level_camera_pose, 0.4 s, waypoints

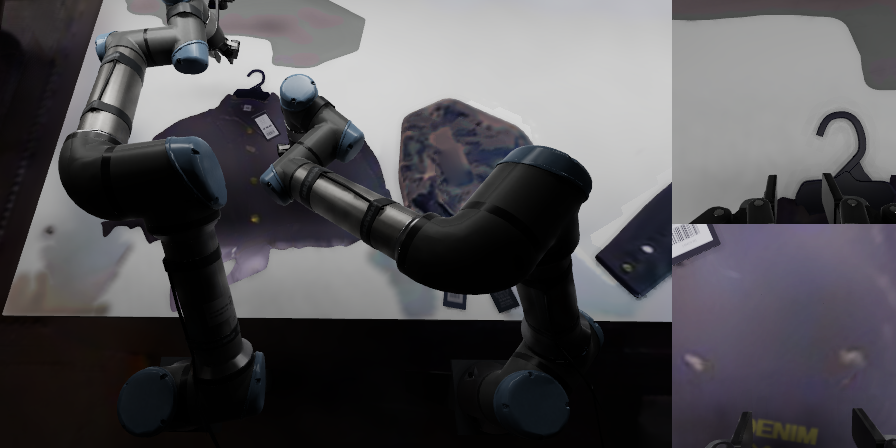R -82 916 525, -1 100 6, 99 0 17, 70. L -323 855 829, 4 95 30, 99 0 -13, 34. Camera 978, 0 94 35, 100 0 0
R480729381499600506599500517070 L419714457504595530599500487034

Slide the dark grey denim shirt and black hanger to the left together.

R500733359500600500600500499070 L441734466503595531600500491034
